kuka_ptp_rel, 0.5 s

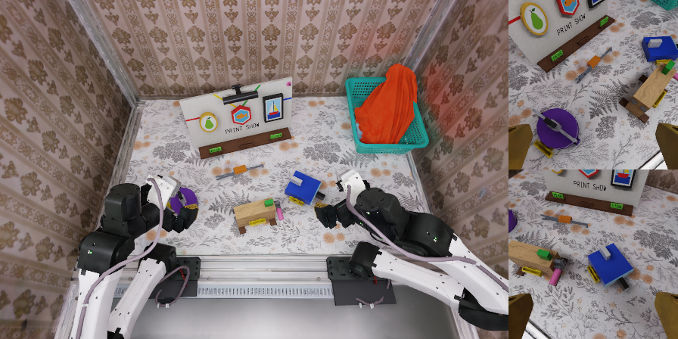R joints 56 29 52 -61 20 16, 141 -190 258, 68 44 -59, 53 -85 -1, 93. L joints -16 24 53 -65 15 11, 139 227 257, 68 -43 -59, -53 -85 1, 93. Camera -165 4 949, 49 2 -87, 0 -100 -3

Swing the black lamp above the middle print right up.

L: PTP_REL {A1 -18.59, A2 3.43, A3 -5.37, A4 13.84, A5 -18.29, A6 -12.08}
L: GRIP(32.2)
